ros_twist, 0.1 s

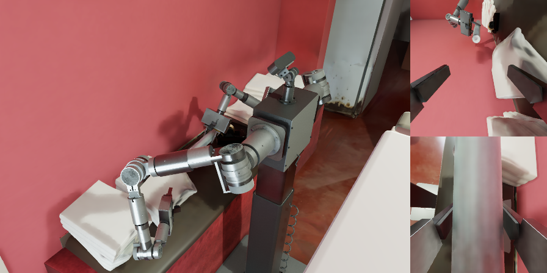R 453 -74 256, 12 50 -86, 98 7 18, 48. L 321 399 256, 52 -86 -1, 0 1 -100, 79. Camera -504 1268 1400, 49 -67 -56, -81 -59 0

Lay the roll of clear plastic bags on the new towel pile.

right_twist: {linear: {x: -0.037, y: 0.276, z: 0.034}, angular: {x: 0.04, y: 0.01, z: 0.45}}
right_gripper: {position: 0.006}
left_twist: {linear: {x: 0.077, y: -0.193, z: 0.016}, angular: {x: 0.01, y: 0.00, z: -0.56}}
left_gripper: {position: 0.080}
